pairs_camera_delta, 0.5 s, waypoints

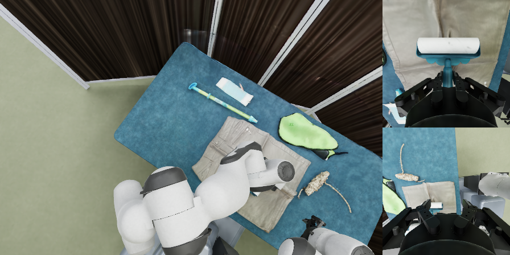R 390 381 857, -2 22 98, -65 74 -18, 85. L 293 201 1114, -9 16 98, -62 76 -18, 26. Camera 1219, 0 -22 -98

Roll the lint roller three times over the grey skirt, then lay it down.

L: position x=+5 y=-10 z=+3 rotation rx=+1.7 ry=-1.6 rz=-1.7 grip=-25
